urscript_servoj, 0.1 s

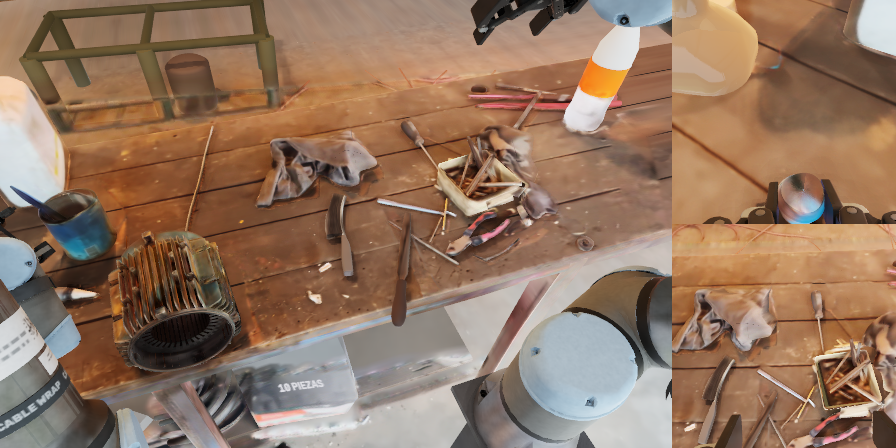R joints -72 -53 -111 -77 81 15, 376 -413 447, 52 0 -86, 0 -100 0, 88. L joints -71 -124 -139 37 98 -13, 544 440 20, 61 36 -71, 56 -83 5, 32. Camera -127 -3 715, 64 -21 -74, -30 -95 0
servoj([-1.2568, -0.9200, -1.9331, -1.3372, 1.4123, 0.2653]) # right
rq_move(0) # right
servoj([-1.2341, -2.1654, -2.4230, 0.6502, 1.7173, -0.2255]) # left
rq_move(162) # left

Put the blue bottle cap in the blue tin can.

servoj([-1.2320, -2.1198, -2.4301, 0.6087, 1.7036, -0.2247]) # left
rq_move(254) # left
